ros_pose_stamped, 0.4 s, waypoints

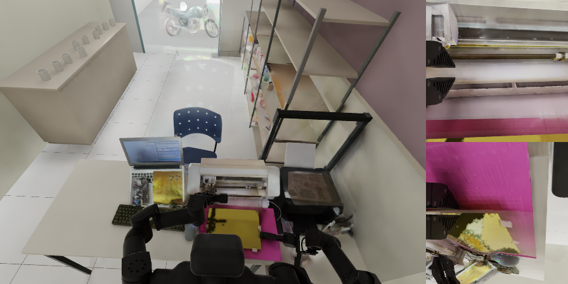R 312 -286 115, 28 84 -47, -2 49 87, 7. L 545 -3 155, 64 -19 -75, -76 0 -65, 14. Camera -83 18 1293, 69 0 -73, 3 -100 3
right_pose: {position: {x: 0.3124, y: -0.2863, z: 0.1146}, orientation: {x: 0.066, y: 0.853, z: 0.501, w: 0.128}}
right_gripper: {position: 0.0070}
left_pose: {position: {x: 0.5451, y: -0.0027, z: 0.1549}, orientation: {x: -0.638, y: 0.683, z: -0.308, w: 0.178}}
left_gripper: {position: 0.0143}

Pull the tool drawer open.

right_pose: {position: {x: 0.3124, y: -0.2863, z: 0.1146}, orientation: {x: 0.072, y: 0.853, z: 0.500, w: 0.131}}
right_gripper: {position: 0.0000}
left_pose: {position: {x: 0.5348, y: 0.0089, z: 0.1389}, orientation: {x: -0.711, y: 0.663, z: -0.212, w: 0.096}}
left_gripper: {position: 0.0137}
